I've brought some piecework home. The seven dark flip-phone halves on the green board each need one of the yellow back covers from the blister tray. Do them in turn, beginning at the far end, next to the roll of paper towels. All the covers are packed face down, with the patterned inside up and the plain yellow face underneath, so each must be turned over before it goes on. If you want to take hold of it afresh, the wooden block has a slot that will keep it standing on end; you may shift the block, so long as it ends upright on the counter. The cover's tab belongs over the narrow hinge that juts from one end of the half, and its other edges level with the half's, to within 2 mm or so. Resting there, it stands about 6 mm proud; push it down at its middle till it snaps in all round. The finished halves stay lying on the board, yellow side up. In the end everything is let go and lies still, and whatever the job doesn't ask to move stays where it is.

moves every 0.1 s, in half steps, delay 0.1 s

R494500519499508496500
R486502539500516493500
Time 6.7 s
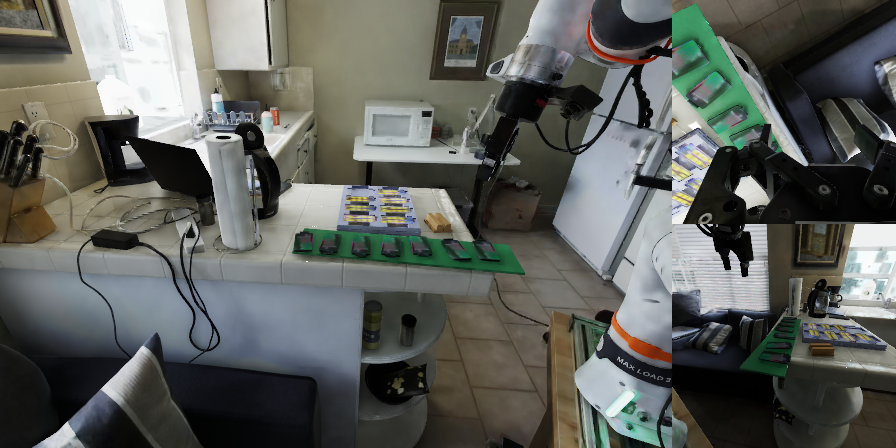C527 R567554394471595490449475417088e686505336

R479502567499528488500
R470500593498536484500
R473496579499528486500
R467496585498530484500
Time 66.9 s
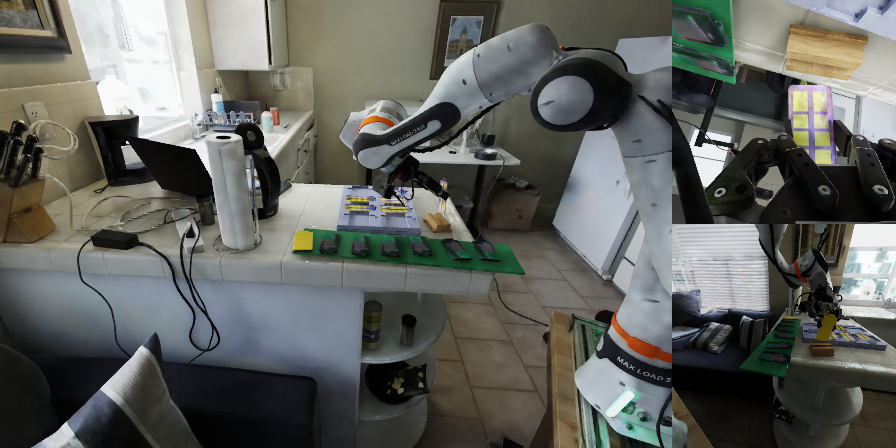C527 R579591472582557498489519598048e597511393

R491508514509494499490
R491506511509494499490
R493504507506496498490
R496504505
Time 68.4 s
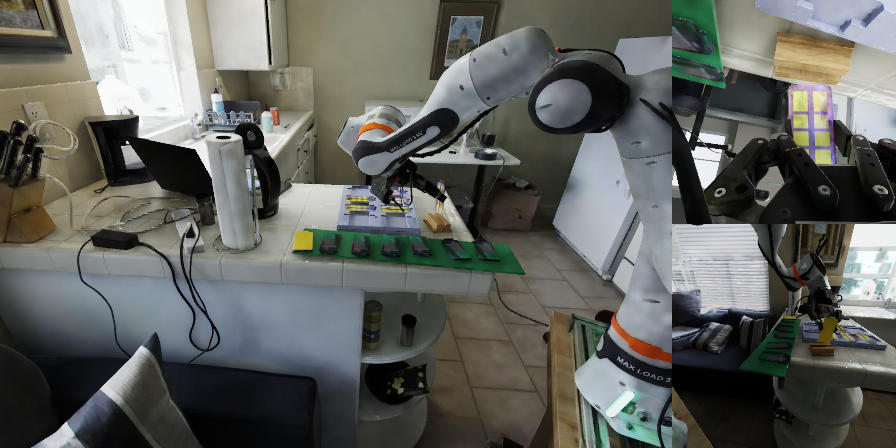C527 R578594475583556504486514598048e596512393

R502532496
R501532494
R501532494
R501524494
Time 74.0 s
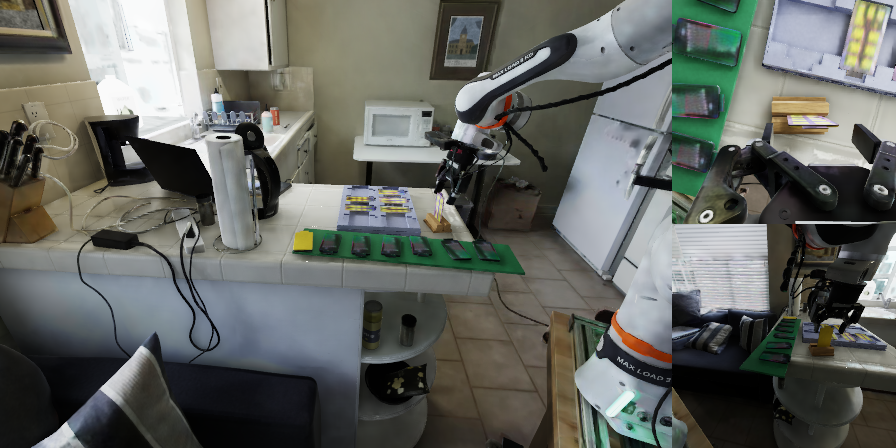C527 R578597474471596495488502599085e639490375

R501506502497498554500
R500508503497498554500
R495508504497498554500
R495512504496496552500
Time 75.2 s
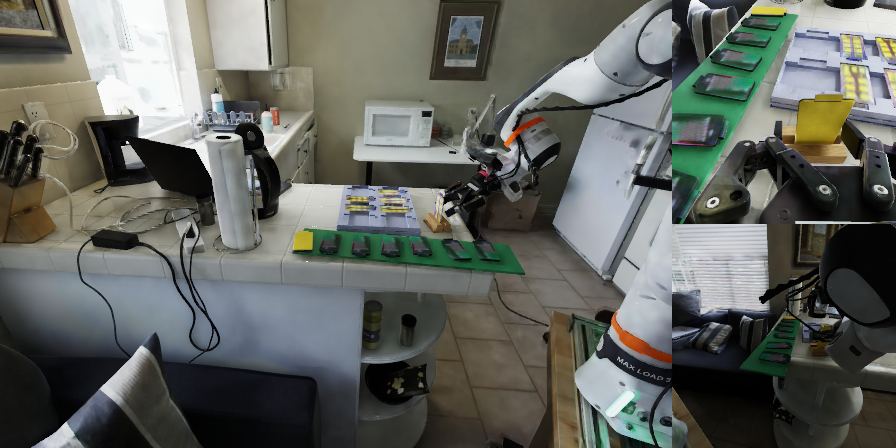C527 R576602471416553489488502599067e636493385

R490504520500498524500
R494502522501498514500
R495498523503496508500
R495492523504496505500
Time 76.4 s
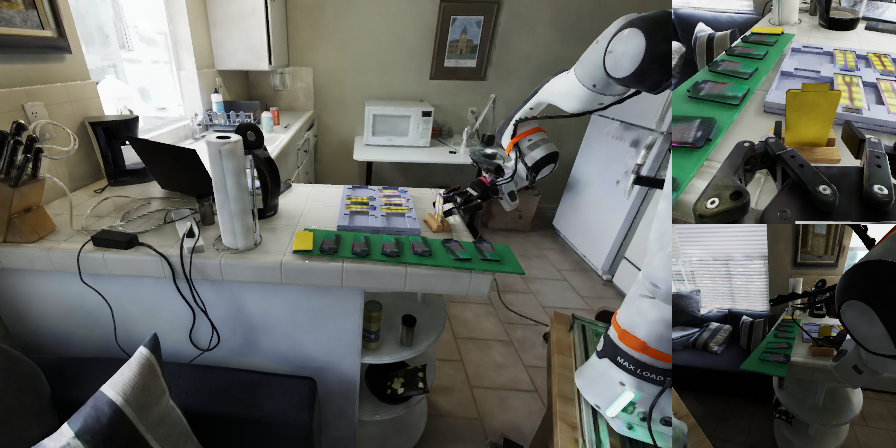C527 R575603473410542488487500599067e632496392

hold
hold
hold
hold
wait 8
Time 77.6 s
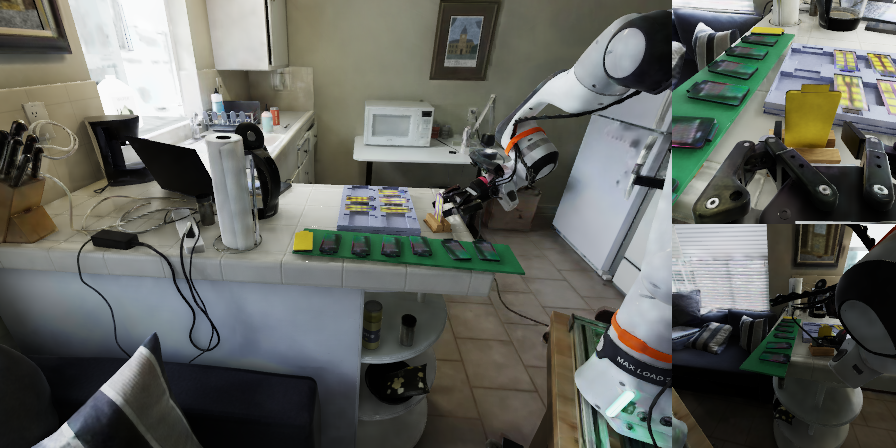C527 R575603474410542488487500599067e632496392

hold
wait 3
R501504494498502497493
R500506490499502496493
R500506493499502496460
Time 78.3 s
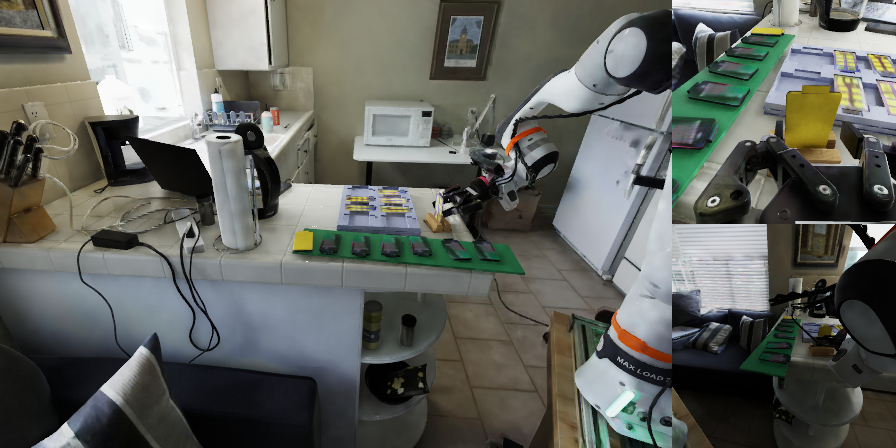C527 R575603473410542488487500599065e633496392

R498504494499502496460
R499502496499502496460
R499502498499500496460
R499502498499500496460
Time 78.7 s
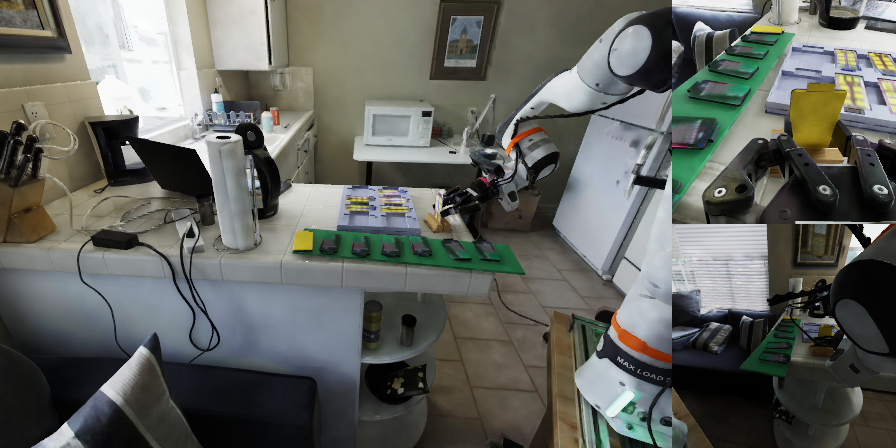C527 R575603473410542489488500599048e633495391

R499502498498500497460
hold
hold
hold
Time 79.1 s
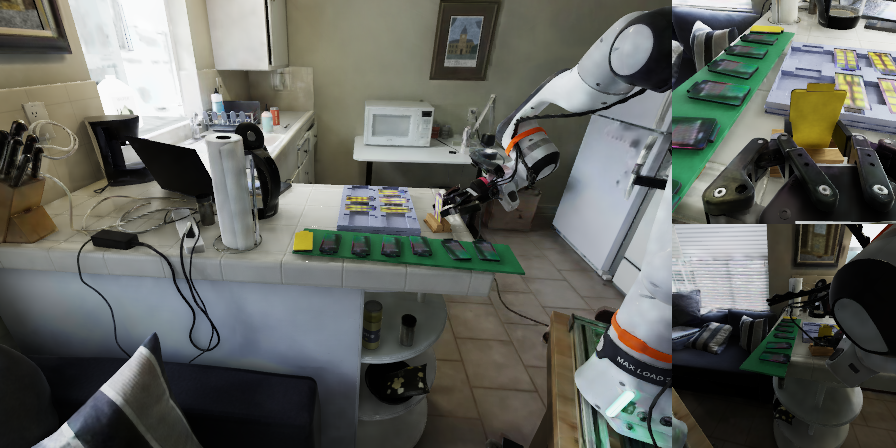C527 R575603473410543489488500599048e633495390

hold
R500482497
R500462497
R500432497
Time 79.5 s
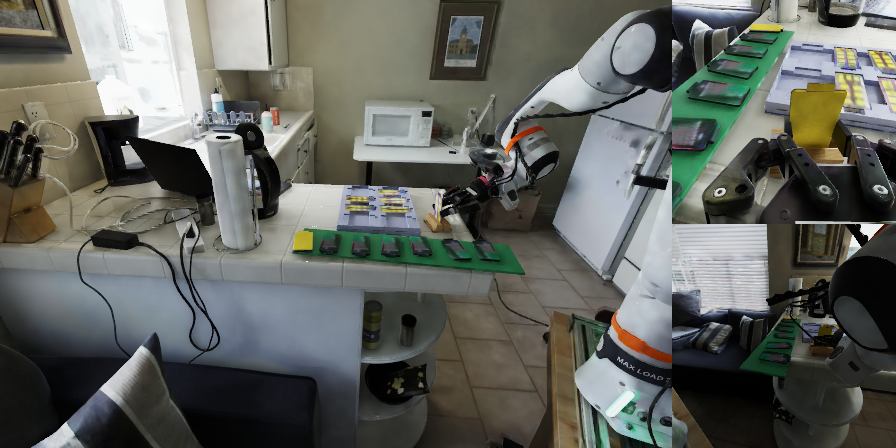C527 R575603473411544489488501599048e633495390

R500404500
R493402500503494498490
R489416498505490489490
R469438495506480478490
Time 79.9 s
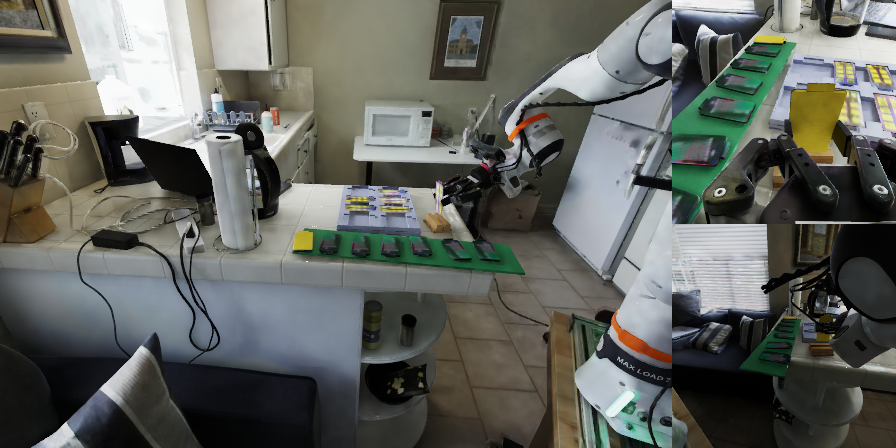C527 R574592472412545487486502599048e638492384

R453456492507474468490
R434472491510468463490
R424482490511466460490
R421496490514464461490
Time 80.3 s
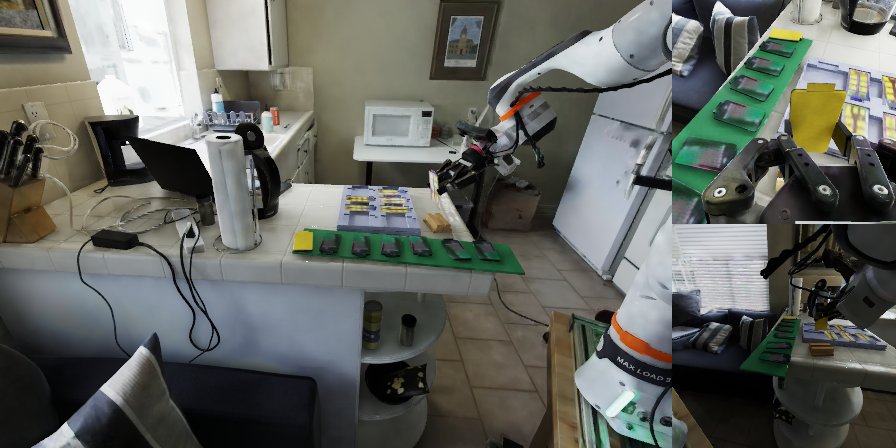C527 R567585469422559478474501597048e640491379

R423504489515464460490
R427514491516464461490
R427522491516464461490
R430528491518464460490
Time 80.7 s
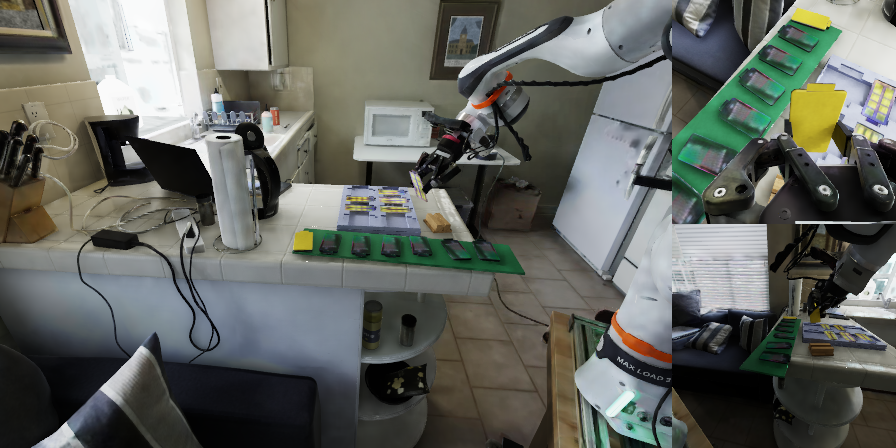C527 R555583464440575472457499590048e636491378

R430534491519464462490
R430534491520464463490
R430536491522464465490
R433536492523464464490
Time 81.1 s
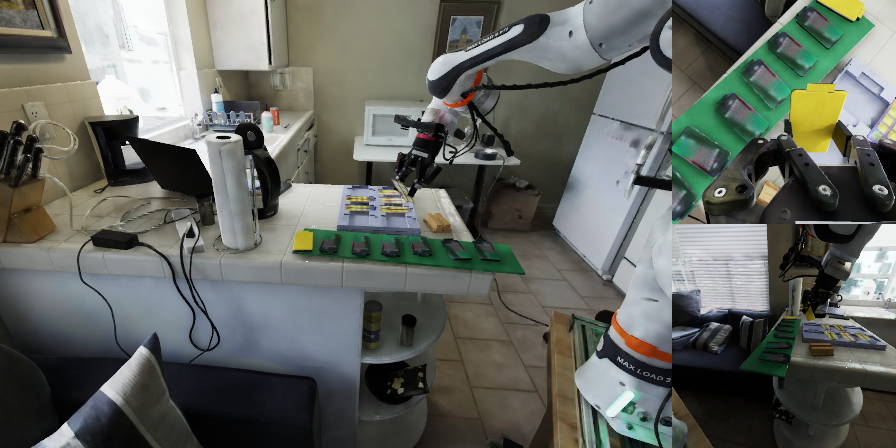C527 R544585460460588473441498581048e629492379

R434538491524464465490
R436538489525464467490
R437540488527464469490
R440540489528464467490
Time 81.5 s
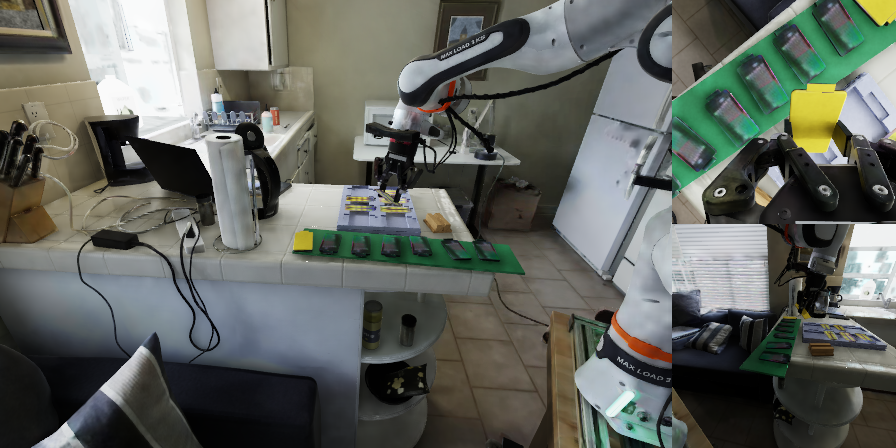C527 R534588455480596481427498569048e622494379

R442540488529464469490
R443542489531466471490
R446544490530466473490
R447546491531466475490
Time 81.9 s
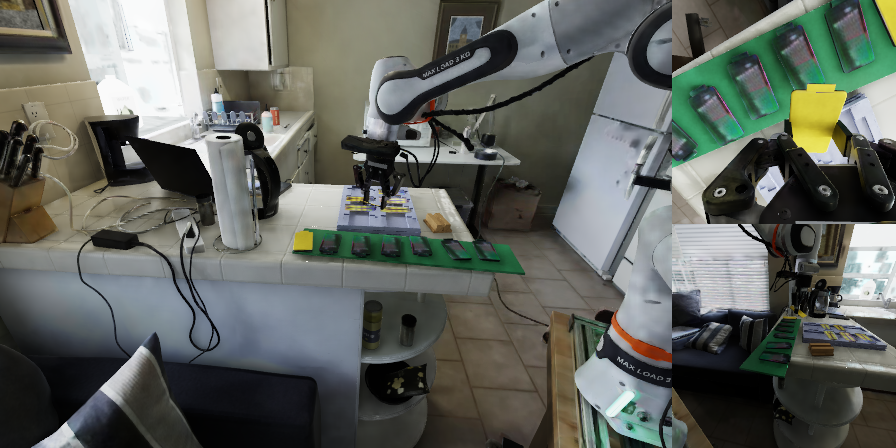C527 R525590452493600495417497556048e617495378

R450546492533464474490
R451548493534464475490
R457548494532468477490
R471542501522476482490
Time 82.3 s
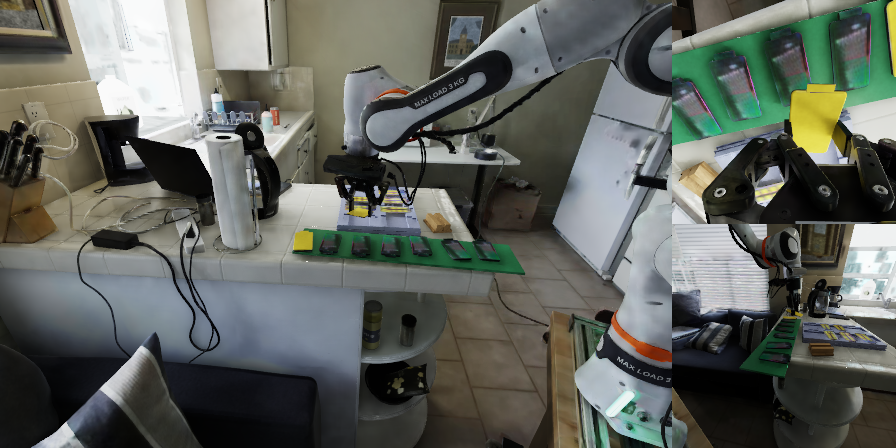C527 R516594448502599514408497540048e612497376

R479540505518480484490
R485538511517482486490
R490536510518484487490
R492538506515486487490
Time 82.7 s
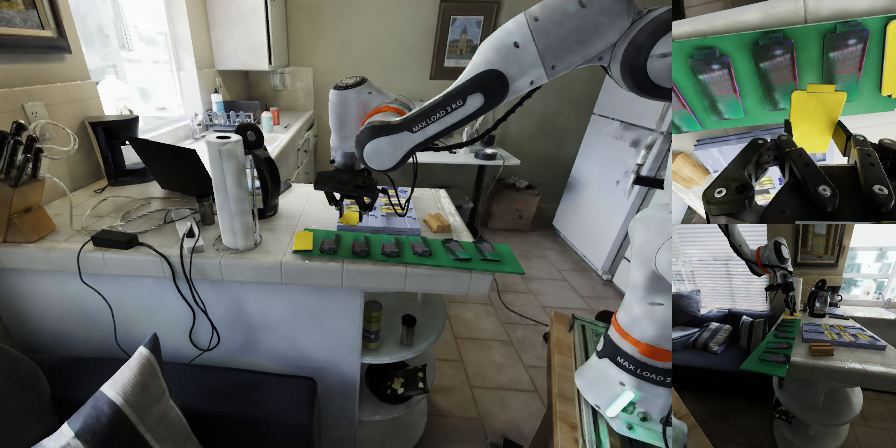C527 R510597446505596528404497528048e608498374

R498536504511490487490
R502536506509490489490
R503536508509490489490
R503536508509490489490
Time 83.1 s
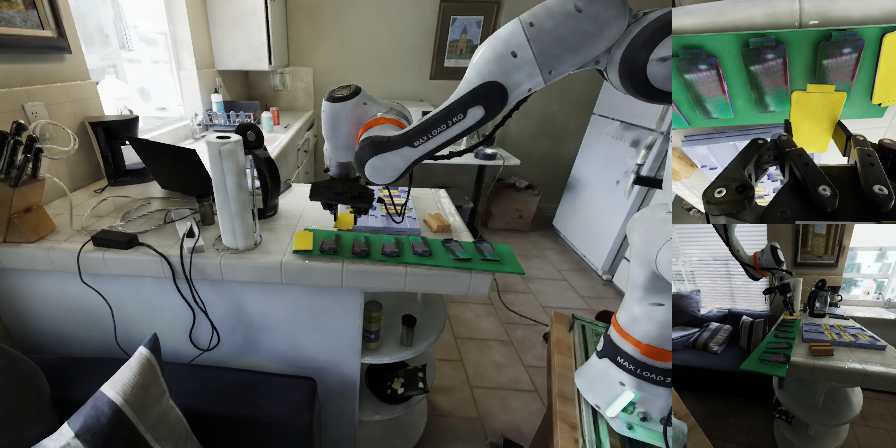C527 R506598445504593537402496521048e606499373

R505536506509490489490
R509534509506494488490
R513532511503496490490
R515530514500498490490
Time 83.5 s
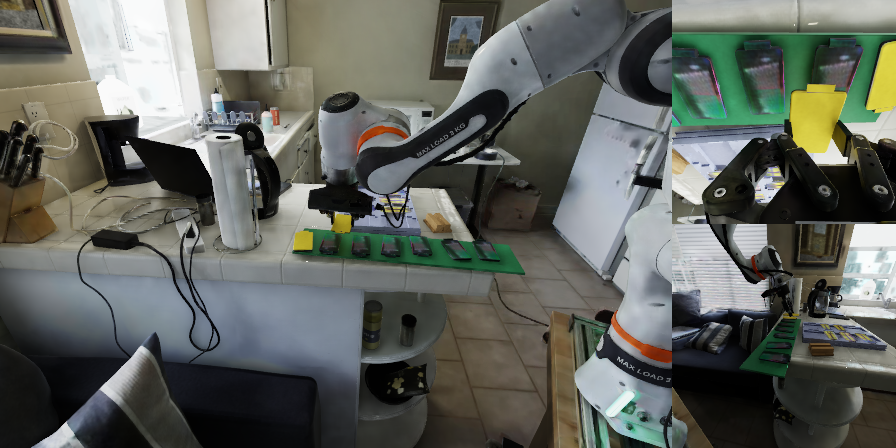C527 R504600444503591541401496516048e605499372

R519528516500500490490
R519526516500500490490
R519526516500500490490
R518524514499500491490
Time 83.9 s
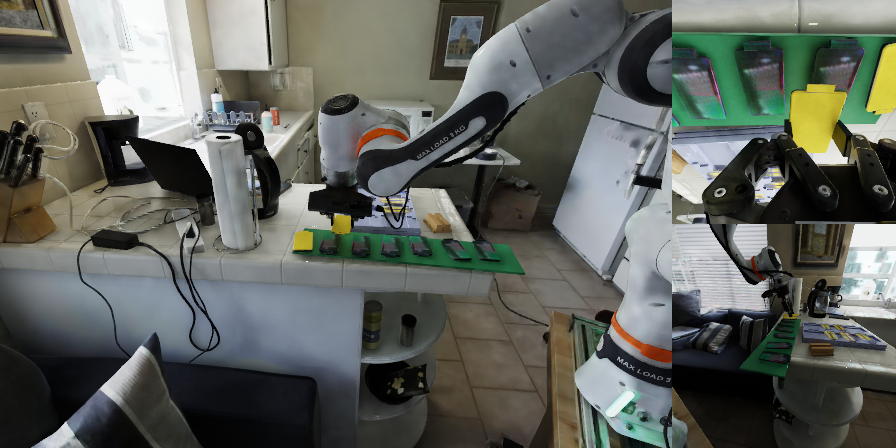C527 R505601444504591542401497516048e604499372

R513516511498500494490
R507506507
R505498504
R501494502
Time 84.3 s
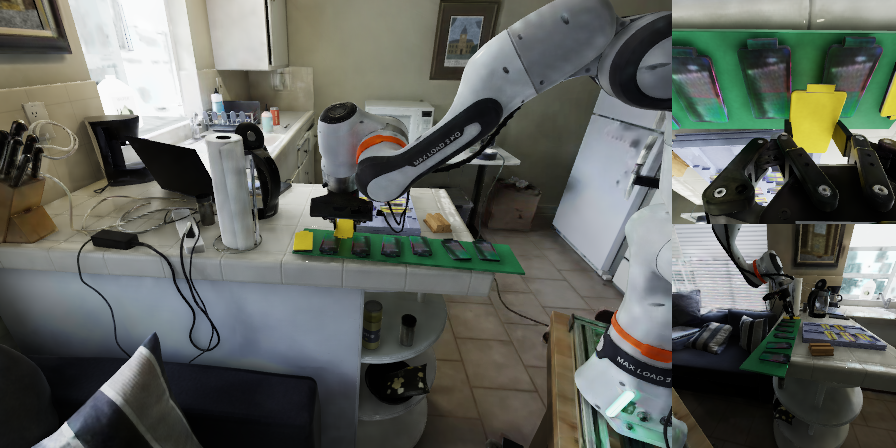C527 R506604446507591542401499517048e603500373

R500494500
R499494498
R499494498
R499496498
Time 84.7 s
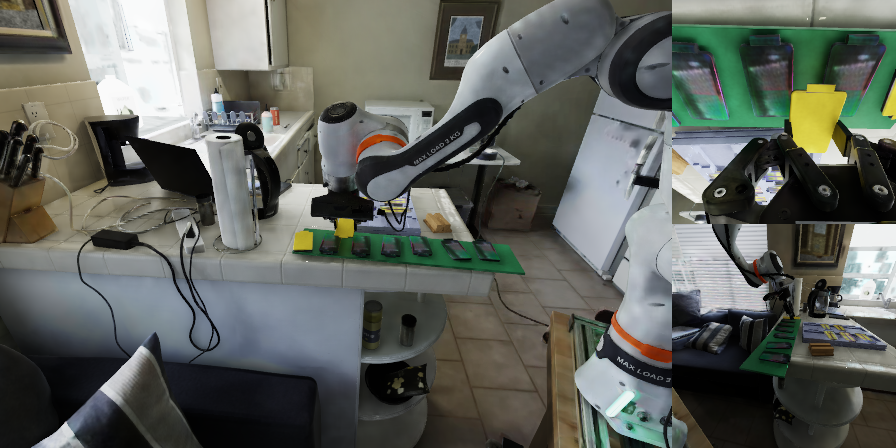C527 R507604446507591542401500516048e603500373

R499496496
R499498496
R499500496
R499500496
R501500494
R500500497
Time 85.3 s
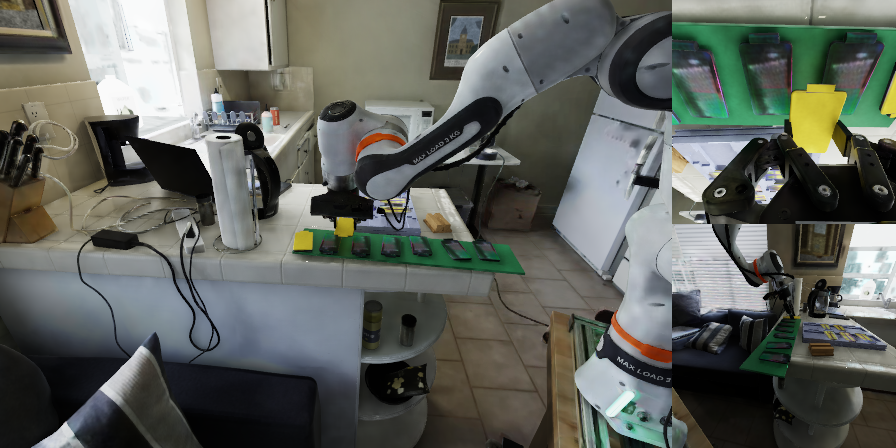C527 R506603446507591542401500516048e603500373

hold
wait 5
R486502491
R473504483497500500490
R458508476
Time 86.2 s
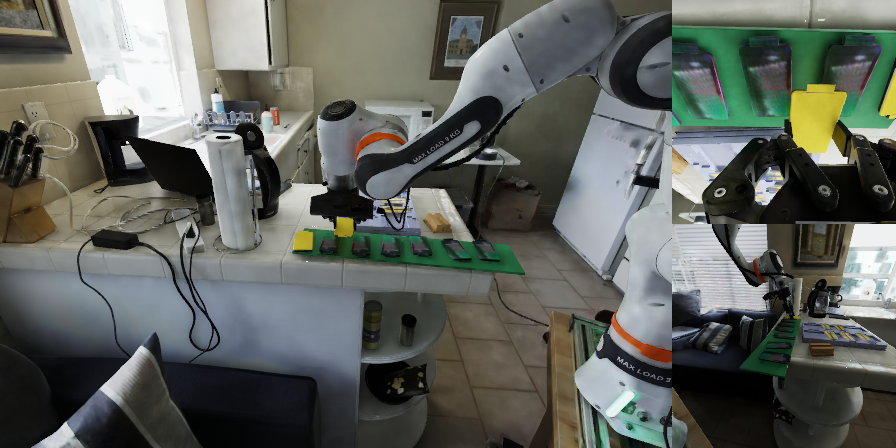C527 R506603446507591541401500516048e603500373

R452510478496498501490
R450516485
R462516495
R470522499
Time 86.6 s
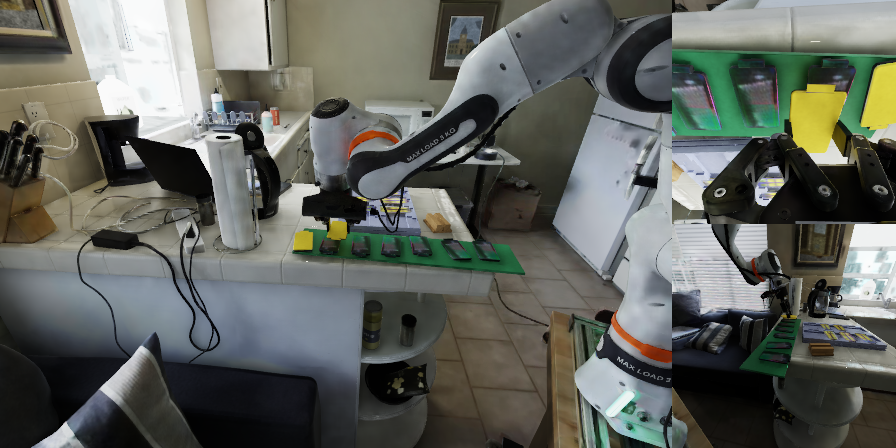C527 R502603441505592538401500515048e602501373

R475524503
R477526502499500498490
R476526500
R480526502
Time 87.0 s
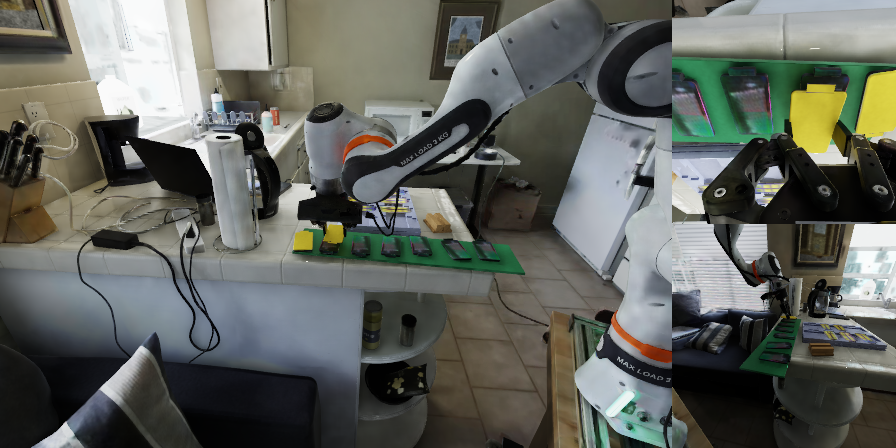C527 R499605440506593537401500515048e599503373

R482526503
R485526506
R485520506
R483514507
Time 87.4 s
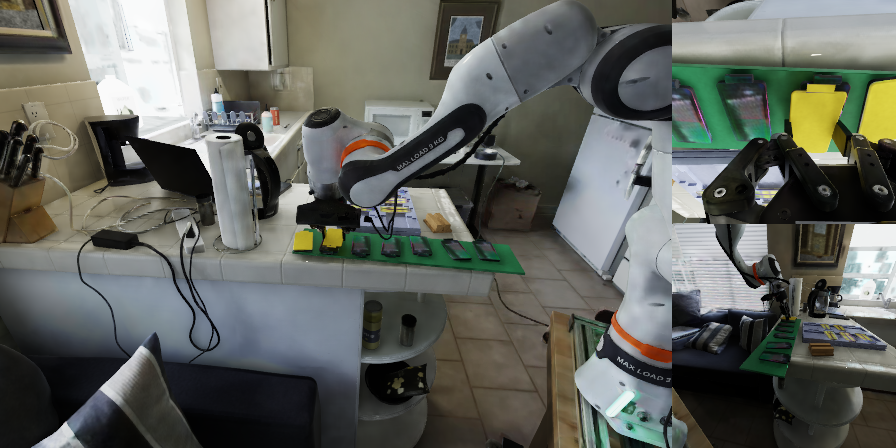C527 R499608439507593537401501515048e598504373

R482510506
R482510506
R482510506
R483510507
R485510506
R488508504
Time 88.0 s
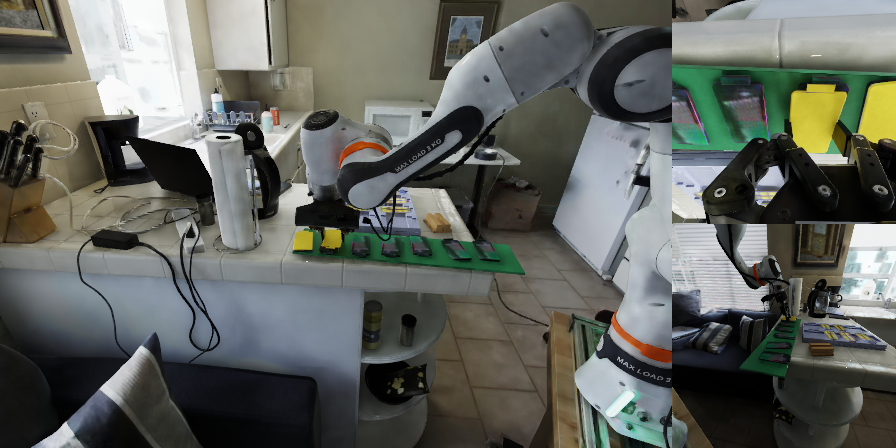C527 R498609440507593537401501514048e597504374

R492504503
hold
hold
hold
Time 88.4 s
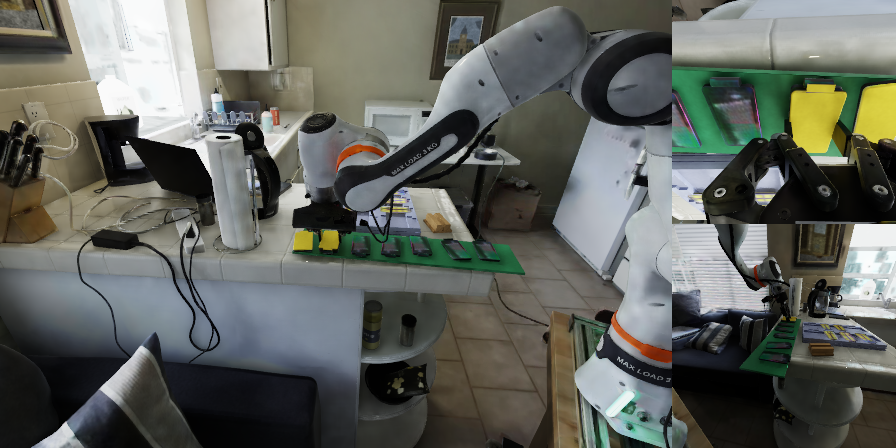C527 R496610440506593537401501514048e595505374

hold
hold
hold
hold
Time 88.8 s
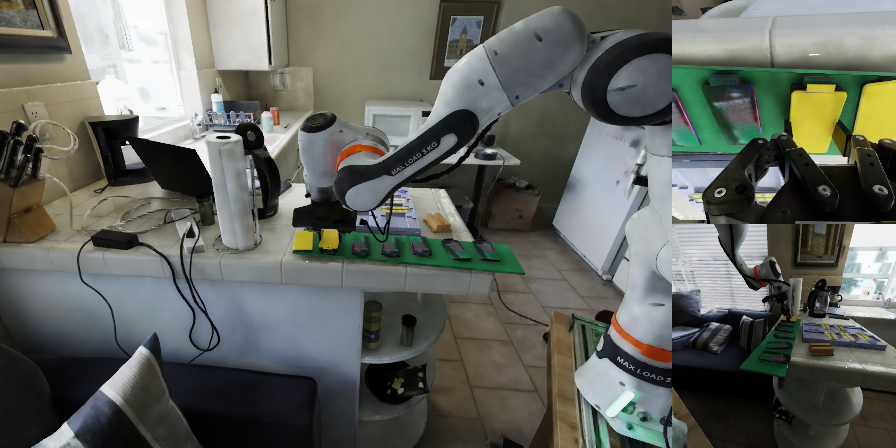C527 R496609441506592538401501514048e595505374

hold
hold
hold
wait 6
R504500499498500501515
